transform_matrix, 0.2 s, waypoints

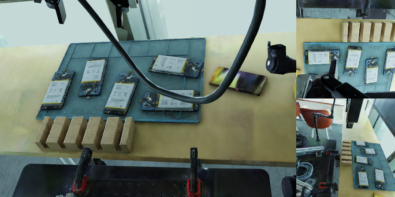R 383 19 422, 1 20 -98, -8 98 20, 88. Camera -4 -198 714, 61 25 -75, 17 -97 -19
matrix: -0.996 -0.084 0.009 0.383 -0.081 0.977 0.197 0.019 -0.025 0.196 -0.980 0.422; gripper: 0.088

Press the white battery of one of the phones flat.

matrix: -0.997 -0.082 0.007 0.388 -0.079 0.978 0.195 0.017 -0.023 0.194 -0.981 0.411; gripper: 0.084
